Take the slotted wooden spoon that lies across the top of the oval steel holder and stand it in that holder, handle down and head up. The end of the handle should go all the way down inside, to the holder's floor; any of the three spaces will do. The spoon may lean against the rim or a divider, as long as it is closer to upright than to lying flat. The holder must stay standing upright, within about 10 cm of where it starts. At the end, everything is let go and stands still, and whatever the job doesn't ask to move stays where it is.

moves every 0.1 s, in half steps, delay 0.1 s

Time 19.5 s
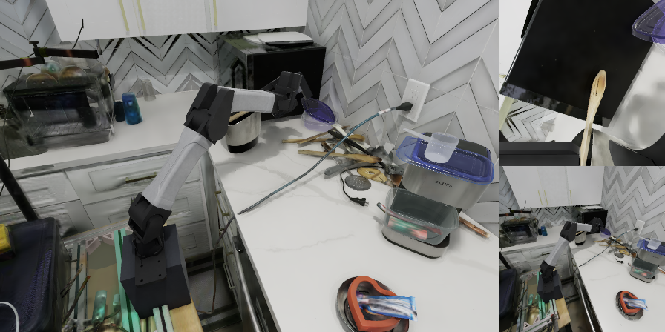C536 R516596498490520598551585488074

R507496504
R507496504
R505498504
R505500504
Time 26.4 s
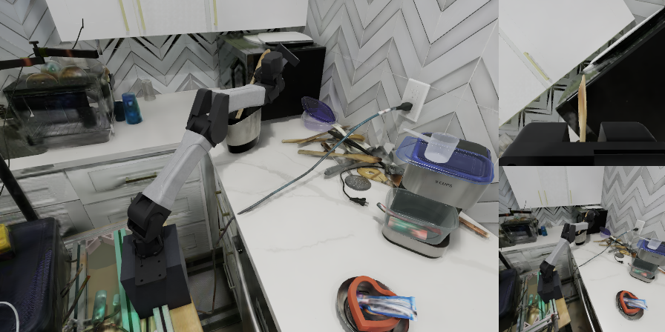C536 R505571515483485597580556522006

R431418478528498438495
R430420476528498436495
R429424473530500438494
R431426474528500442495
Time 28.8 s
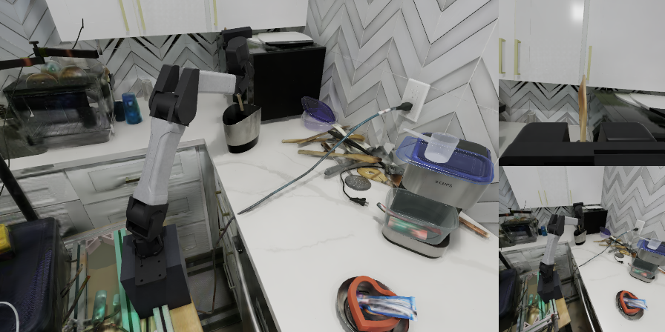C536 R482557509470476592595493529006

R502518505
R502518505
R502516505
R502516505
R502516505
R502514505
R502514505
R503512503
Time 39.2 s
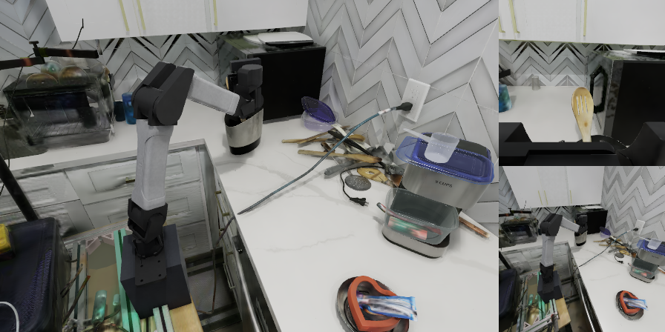C536 R490583484473500596596497527049

done
